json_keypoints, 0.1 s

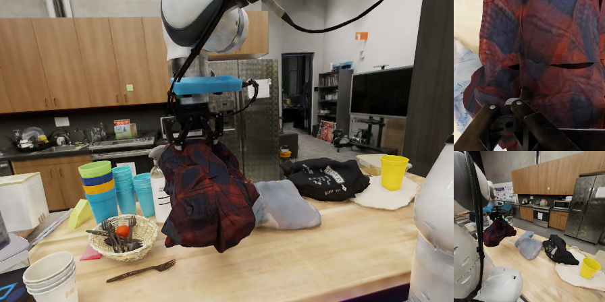R 304 380 283, -1 -1 -100, -20 98 0, 67. Camera -210 433 418, 94 -23 -25, -25 -96 -7
{"arm": {"points": [304.7, 380.5, 402.7, 312.5, 337.1, 282.9, 295.4, 422.5, 282.5]}}

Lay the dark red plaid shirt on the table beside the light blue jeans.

{"arm": {"points": [306.1, 408.0, 339.2, 310.9, 384.9, 219.3, 301.9, 430.8, 219.2]}}
